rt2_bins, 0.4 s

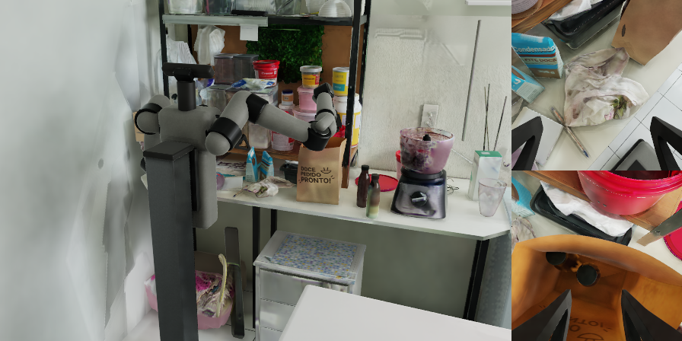R 584 -325 292, 51 26 -82, 48 -88 2, 41. L 462 -7 243, 55 -50 -67, -68 -73 0, 89. Base. Camera -1312 -805 838, 87 36 -34, 39 -92 0

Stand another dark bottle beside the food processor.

0 131 143 80 133 133 119 141 128 128 128 128 128 128 1 128 128 128
